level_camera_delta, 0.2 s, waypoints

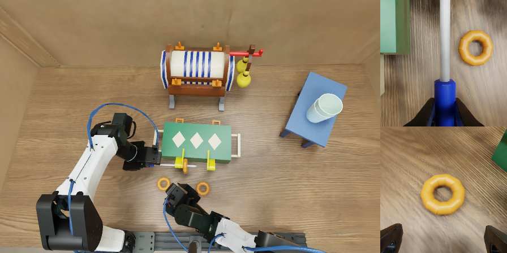R -89 824 21, -59 63 50, 64 -2 77, 69. L -188 777 125, 34 92 -19, -7 -18 -98, 16. Camera 869, -3 94 33, 100 3 0

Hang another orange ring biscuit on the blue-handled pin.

R489496507500502503501 L500500500500500500484
